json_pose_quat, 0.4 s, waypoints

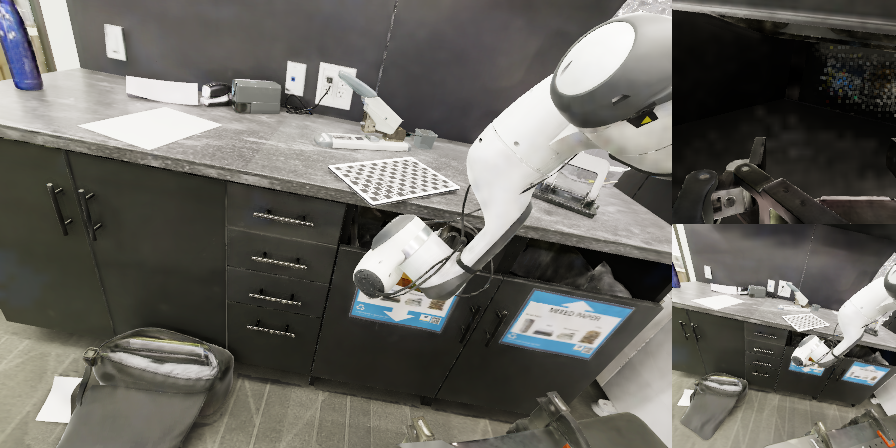R 736 -87 -107, 76 -65 -8, 63 76 -16, 88. Camera 28 361 347, 81 -25 -53, -19 -97 17
{"arm": {"position": [0.736, -0.087, -0.107], "rotation": [0.615, 0.200, 0.708, -0.284], "gripper": 0.088}}

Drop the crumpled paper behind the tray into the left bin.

{"arm": {"position": [0.596, -0.044, -0.100], "rotation": [0.614, 0.201, 0.708, -0.285]}}
